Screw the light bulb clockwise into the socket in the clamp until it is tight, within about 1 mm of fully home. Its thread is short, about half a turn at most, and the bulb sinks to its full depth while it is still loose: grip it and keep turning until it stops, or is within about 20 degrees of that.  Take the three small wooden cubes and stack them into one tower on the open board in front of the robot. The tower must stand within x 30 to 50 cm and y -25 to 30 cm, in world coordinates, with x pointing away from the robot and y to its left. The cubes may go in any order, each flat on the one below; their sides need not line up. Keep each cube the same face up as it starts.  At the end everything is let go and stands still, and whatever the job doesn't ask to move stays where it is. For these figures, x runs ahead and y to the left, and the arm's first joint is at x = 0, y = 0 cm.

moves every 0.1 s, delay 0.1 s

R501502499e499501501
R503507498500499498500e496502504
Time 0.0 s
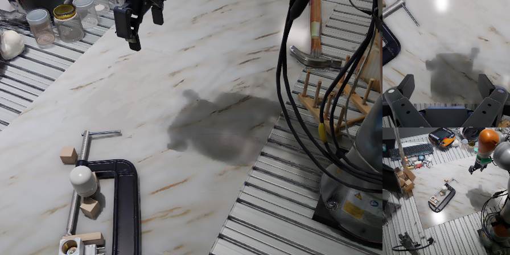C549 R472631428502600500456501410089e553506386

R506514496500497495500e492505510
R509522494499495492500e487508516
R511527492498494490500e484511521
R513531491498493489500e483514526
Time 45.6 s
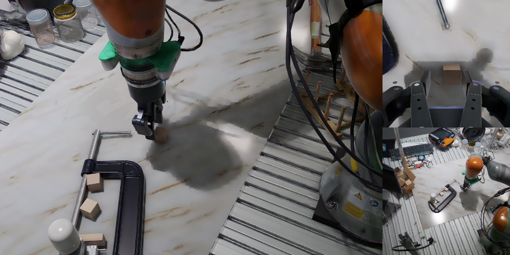C549 R467679406500600500470500405048e548595460

R449493435500505500500e428496466
R449492424500505500500e425495457
R455492420500504500500e430495452
R464492423500503501500e440496452
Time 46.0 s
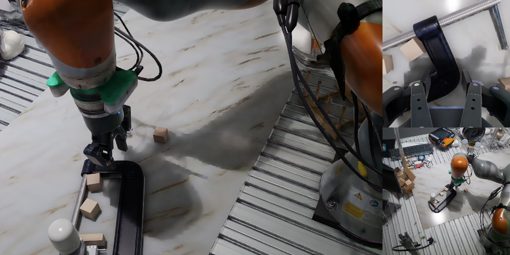C549 R450676384500600500460500408048e526594449

R475494435500503501500e455497459
R485496458e472498472
R493498482e487499487
R498499496
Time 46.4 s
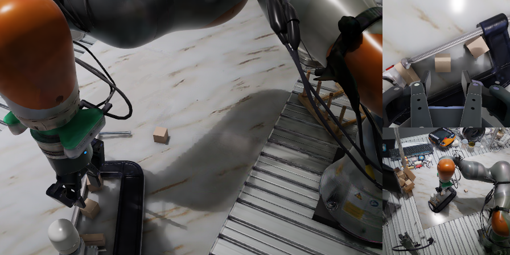C549 R441674363500600500456500410048e510593436

hold
hold
hold
R499506500500500500490
R499512500500500500490
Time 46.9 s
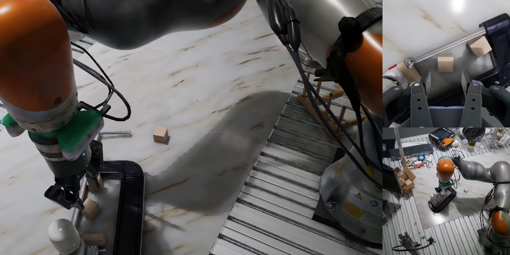C549 R441674362499600500456500410047e509593435

R500517499500500500490
R501518498
R502513497
R502513498
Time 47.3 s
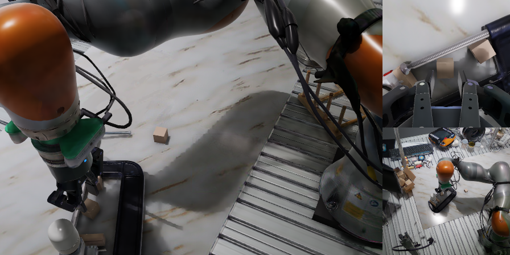C549 R440679363499600501456500410037e509595435

R501514498
R501515499
R501510499
R501508499
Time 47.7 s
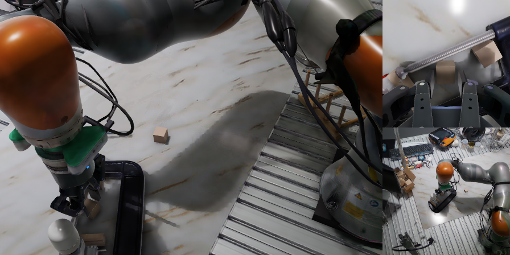C549 R441684362499600500456500410037e509597435

R501508499
R501506499499499499463
R501504499499499499463
R501502499500500500464
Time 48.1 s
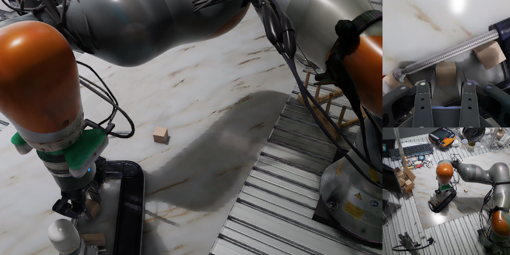C549 R441685362500600500457500410031e509598435

R501502499500500500473
R501496499500499500473
R501490499500500500473
R500485499
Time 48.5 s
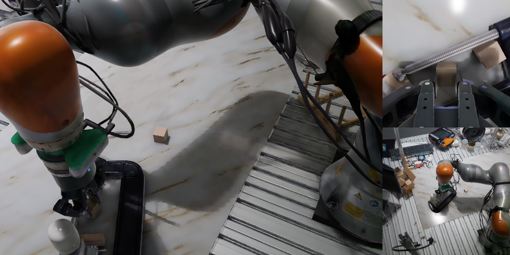C549 R441685362500600500457500410027e509598435

R499483500
R499489500
R499490500
R500488500
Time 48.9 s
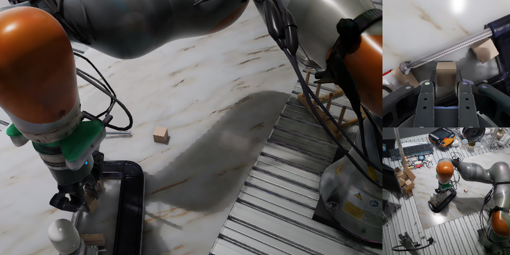C549 R441679362500600500457500410027e509595435

R499490500
R499496500
hold
hold
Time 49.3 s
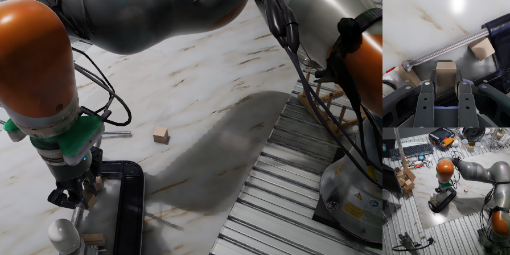C549 R441677362499600500457500410027e510594435

R503499506500501500490e504500504
R509499524500505500490e516500517
R520499547500511500490e534500533
R531499566500516500490e552499545
R541499576500519500490e566499549
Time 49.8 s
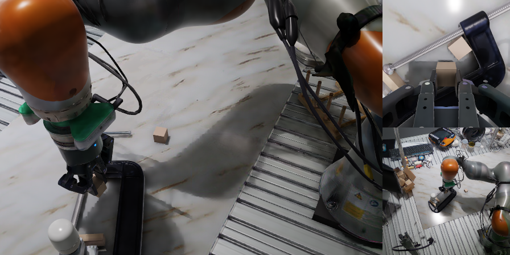C549 R448677376500600500446500416027e521594445

R548499578500521500490e575499548
R552499572500520500490e578500541
R551499562500518500490e573500532
R543500547500515500490e561500522
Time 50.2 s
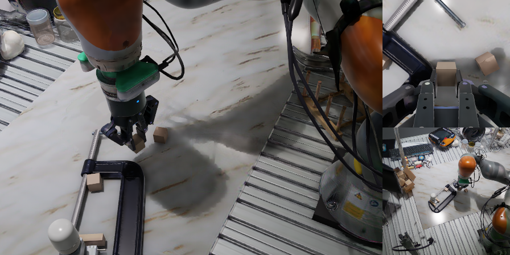C549 R464676400500600500427500431027e543594459

R528500529500509500490e540500513
R513500513500504500490e519499505
R504499504
hold
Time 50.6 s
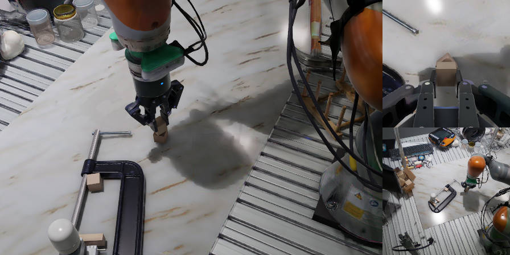C549 R474676410500600500420500440027e557594464

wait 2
R500504500
R500507500
R500508500
R500507500
R500505500500500500521
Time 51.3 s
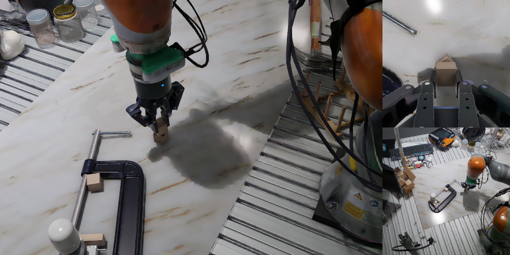C549 R474678410500600500420500440027e557594464

R500503500500500500521
R500502500500500500521
R500500499500500500514
R499494499
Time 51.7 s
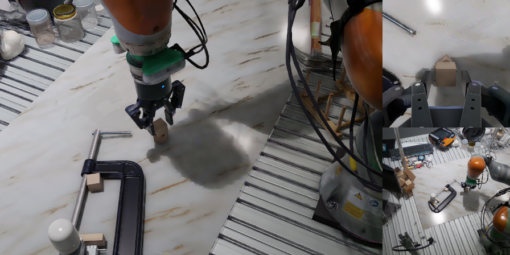C549 R474679410500600500420500440048e557594464

R499488500
R499484501
R499484501
R499484501
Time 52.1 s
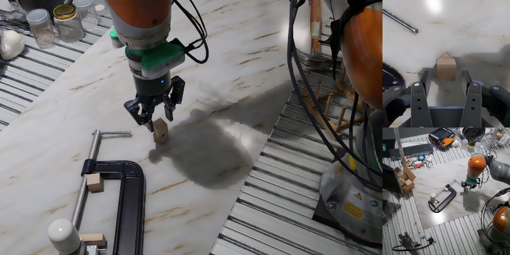C549 R474674410500600500420500440048e557593464

R499489501
R499495501
hold
hold
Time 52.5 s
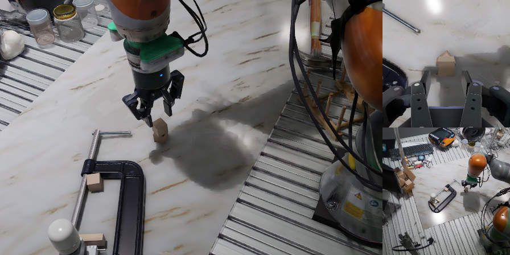C549 R474671410500600500420500440048e556591464

hold
R495500497500501500500e496501499
R483502490499506500500e482502495
R468505479499511500500e465503489
R456509467499514500500e449505482
R449511456500516500500e440506475
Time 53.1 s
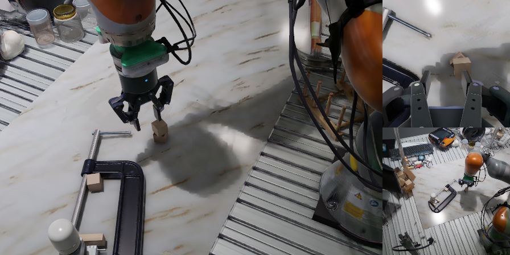C549 R465672406500600500413500451048e548591460

R448512449500517500500e436506468
R451513445500515500500e440506465
R459513449500514500500e448506465
R469511457500511500500e459505470
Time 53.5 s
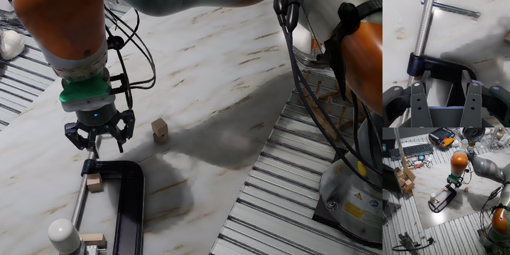C549 R444676386500600500402500479048e525593448

R481508471500506500500e474504480
R492505486e488502490
R498503496
hold
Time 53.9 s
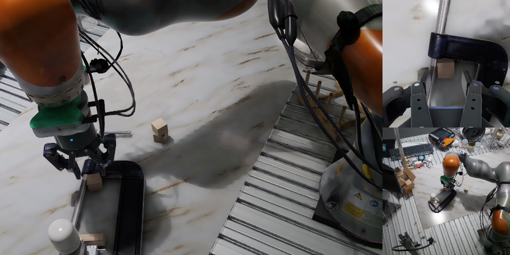C549 R439678379500600500401500484048e516594442

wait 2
R499506500
R499510500
R501510500
R501508499
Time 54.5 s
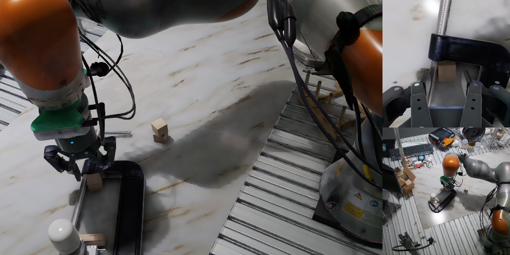C549 R439681379500600500401500484048e516595442

R501507499
R501507500
R501505500500501500460
R501502499500501500460
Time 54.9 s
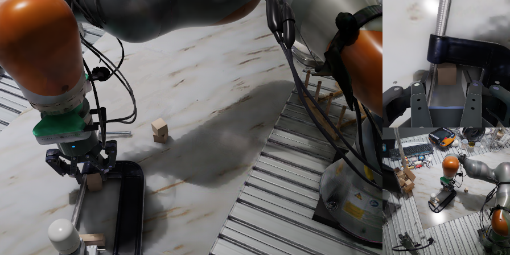C549 R439683379500600500401500485047e516596442

R501500500500500500460
R500500500500500500469
R500494500500500500474
R500488500500499500474
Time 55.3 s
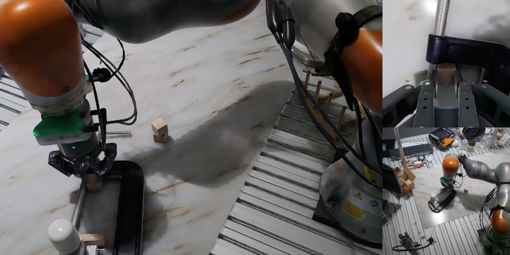C549 R439683379500600500401500486026e516596442

R500484500500500500474
R499483500
R499488500
R499488500
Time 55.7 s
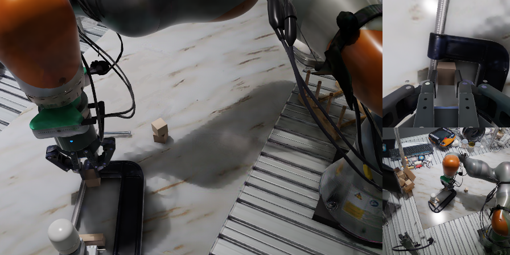C549 R439678379500600500401500485026e516594442

R501485500
R500482500
R499482501
R499486501
